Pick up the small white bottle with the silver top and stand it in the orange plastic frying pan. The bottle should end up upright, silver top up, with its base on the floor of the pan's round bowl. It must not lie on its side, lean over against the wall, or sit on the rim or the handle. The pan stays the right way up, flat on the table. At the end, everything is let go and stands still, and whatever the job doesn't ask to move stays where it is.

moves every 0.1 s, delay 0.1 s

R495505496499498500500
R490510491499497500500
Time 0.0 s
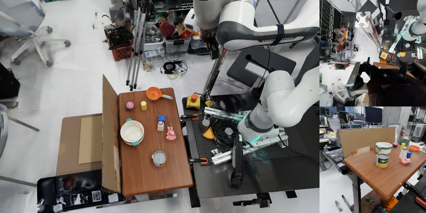C560 R557662415526592530527523406088e654600362

R478522480497491500500
R467533471495486501500
R457545460491478501492
R452553455489471500492
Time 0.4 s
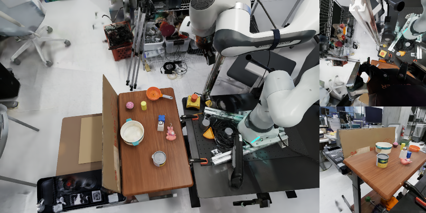C560 R552667412523592531532522408088e652599363

R450557453487466500489
R449559453485462500495
R450560454484460500491
R451560456484460500495
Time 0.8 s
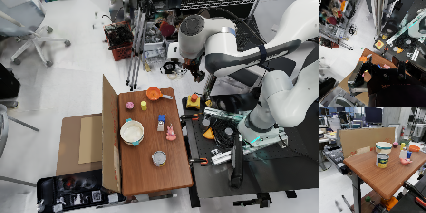C560 R537683398513596526560514421076e645597366

R452561456484460501492
R451562456484460501500
R452563457485462500492
R451565458487464500500
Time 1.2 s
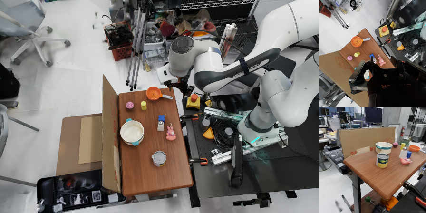C560 R520704382503599513589503455066e631596368

R453565461489470500492
R453563465491475500500
R458554472495483500500
R461546478497490500500
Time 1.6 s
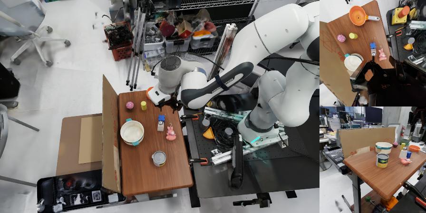C560 R509723370500600502598500482058e612597365

R469533485499495500500
R475523489499497500500
R482511493
R487503495
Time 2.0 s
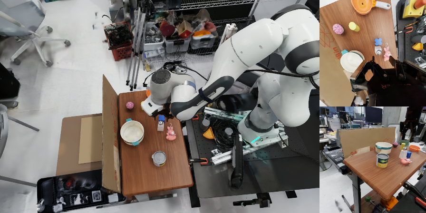C560 R503735366501600501599499488058e599600361

R490498497
R492497497
R494498497
R497500498
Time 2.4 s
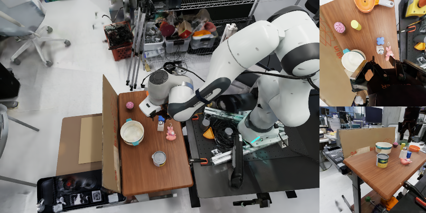C560 R500735365500600500599500488058e597601360

hold
hold
hold
hold
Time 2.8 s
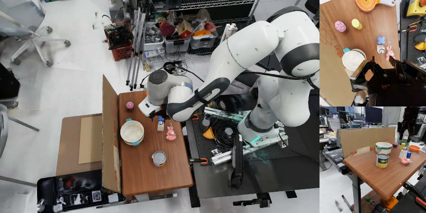C560 R500735365500600500599500489058e596601360

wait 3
R505506505
R509514509
R510527510
R510539511
